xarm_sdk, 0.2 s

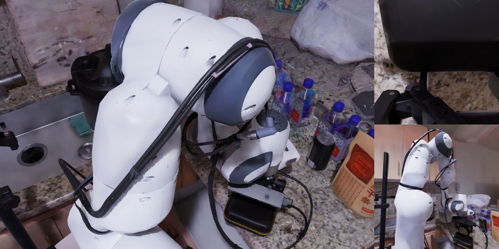R 429 2 45, 12 4 -99, -30 95 0, 69. Camera -124 -239 921, 51 47 -72, 68 -73 0
arm.set_servo_cartesian([428.5, 2.3, 45.1, 179.9, 7.2, -162.7])
arm.set_gripper_position(672)

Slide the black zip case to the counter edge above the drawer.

arm.set_servo_cartesian([420.8, 4.5, 47.2, 180.1, 7.8, -161.5])
arm.set_gripper_position(669)
